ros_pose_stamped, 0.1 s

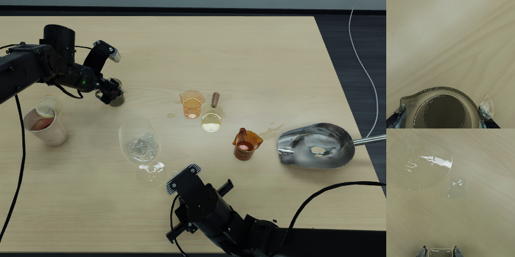R 258 27 12, 58 47 -66, 63 -77 1, 19. L 550 227 55, 44 -38 -81, -63 -77 2, 58. Camera 75 11 600, 53 -1 -85, -1 -100 0
right_pose: {position: {x: 0.2576, y: 0.0267, z: 0.0124}, orientation: {x: -0.857, y: -0.309, z: -0.390, w: 0.136}}
right_gripper: {position: 0.0187}
left_pose: {position: {x: 0.5497, y: 0.2272, z: 0.0551}, orientation: {x: 0.897, y: -0.318, z: 0.287, w: 0.111}}
left_gripper: {position: 0.0577}

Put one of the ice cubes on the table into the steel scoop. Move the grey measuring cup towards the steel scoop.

right_pose: {position: {x: 0.2638, y: 0.0111, z: 0.0349}, orientation: {x: -0.868, y: -0.294, z: -0.381, w: 0.126}}
right_gripper: {position: 0.0068}
left_pose: {position: {x: 0.5443, y: 0.2149, z: 0.0846}, orientation: {x: 0.894, y: -0.322, z: 0.291, w: 0.112}}
left_gripper: {position: 0.0504}
